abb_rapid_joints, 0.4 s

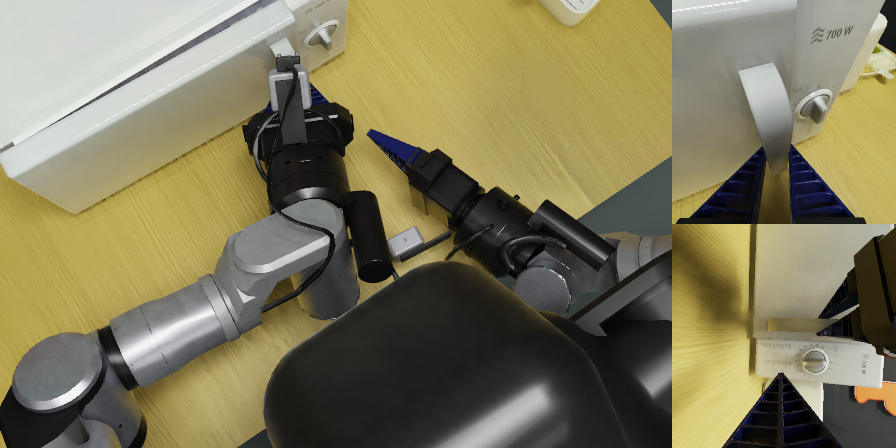R joints 3 -54 57 -108 -86 -46 129, 340 -197 97, 93 33 -19, 18 6 98, 0. L joints -67 17 -80 -96 -2 71 5, 440 -145 143, 78 -37 -50, -43 -90 1, 23. Camera 131 0 1116, 14 -9 -99, -56 -83 0
T_ROB_R: MoveAbsJ [2.9,-54.5,57.0,-107.9,-85.5,-46.2,129.3], vmax, fine, tool0;
T_ROB_R: g_MoveTo 0.0;
T_ROB_L: MoveAbsJ [-66.8,16.6,-80.1,-95.9,-2.0,71.0,4.8], vmax, fine, tool0;
T_ROB_L: g_MoveTo 22.9;

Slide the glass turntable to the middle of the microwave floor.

T_ROB_L: MoveAbsJ [-67.1,15.5,-79.3,-93.8,-1.8,71.3,4.7], vmax, fine, tool0;
T_ROB_L: g_MoveTo 0.0;
